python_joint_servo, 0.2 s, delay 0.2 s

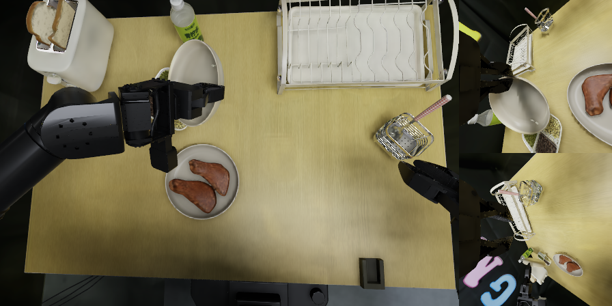R joints -51 -118 76 -142 62 -10 3, 348 -289 270, 62 44 -64, -10 86 49, 41. L joints -72 52 -77 -100 -60 -38 -34, 527 87 203, 43 -44 -79, 32 89 -33, 4. Camera 300 1 854, 12 9 -99, 1 -100 -9
right.servo_j([-0.891, -2.053, 1.327, -2.483, 1.080, -0.178, 0.048])
right.gripper.move(0.041)
left.servo_j([-1.251, 0.908, -1.343, -1.749, -1.042, -0.661, -0.593])
left.gripper.move(0.004)

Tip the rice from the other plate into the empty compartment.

left.servo_j([-1.122, 0.965, -1.307, -1.660, -1.207, -0.503, -0.100])
left.gripper.move(0.000)
